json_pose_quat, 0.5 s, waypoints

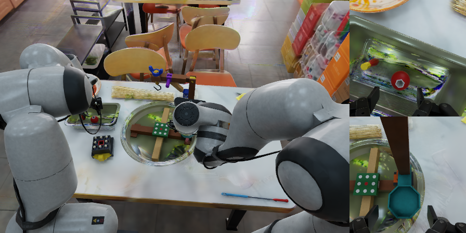R 457 -11 161, 50 -3 -87, -9 -100 -2, 80. L 573 470 70, 3 0 -100, 35 -94 1, 65. Camera -120 -2 952, 63 5 -78, 8 -100 0
{"right": {"position": [0.457, -0.011, 0.161], "rotation": [0.001, 0.965, -0.047, 0.257], "gripper": 0.080}, "left": {"position": [0.573, 0.470, 0.070], "rotation": [0.001, 0.984, 0.179, 0.017], "gripper": 0.065}}

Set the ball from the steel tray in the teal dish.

{"right": {"position": [0.457, -0.012, 0.162], "rotation": [0.004, 0.965, -0.045, 0.258]}, "left": {"position": [0.579, 0.472, 0.034], "rotation": [0.000, 0.984, 0.175, 0.020]}}
